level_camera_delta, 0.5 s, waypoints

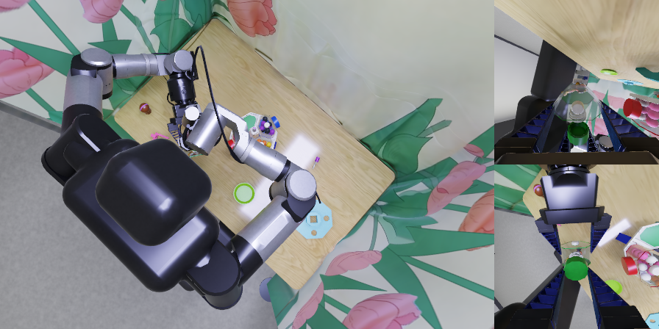R -164 1037 198, -29 95 10, 94 26 24, 44. L -188 1106 214, 15 39 -91, 93 25 27, 82. Camera 1235, 0 99 13, 100 0 0

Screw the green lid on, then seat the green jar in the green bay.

R498499499533387489456 L500500500500500500460
